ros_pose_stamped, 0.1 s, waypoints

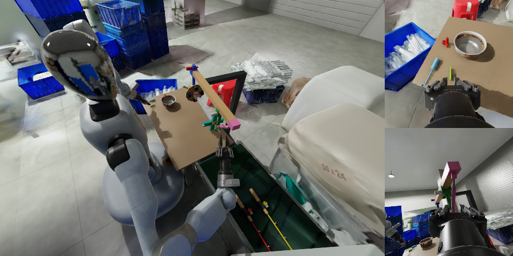R 452 -245 668, 47 80 37, 88 -40 -26, 28. L 241 480 443, 53 17 -83, 31 -95 0, 21. Camera 75 -585 1304, 32 57 -76, 87 -49 0
right_pose: {position: {x: 0.4523, y: -0.2453, z: 0.6679}, orientation: {x: -0.523, y: -0.206, z: -0.653, w: 0.507}}
right_gripper: {position: 0.0282}
left_pose: {position: {x: 0.2410, y: 0.4804, z: 0.4430}, orientation: {x: -0.945, y: -0.148, z: -0.288, w: 0.046}}
left_gripper: {position: 0.0205}

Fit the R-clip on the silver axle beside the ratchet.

right_pose: {position: {x: 0.4530, y: -0.2452, z: 0.6674}, orientation: {x: -0.524, y: -0.206, z: -0.653, w: 0.507}}
left_pose: {position: {x: 0.2466, y: 0.4808, z: 0.4298}, orientation: {x: -0.945, y: -0.147, z: -0.288, w: 0.045}}
left_gripper: {position: 0.0196}
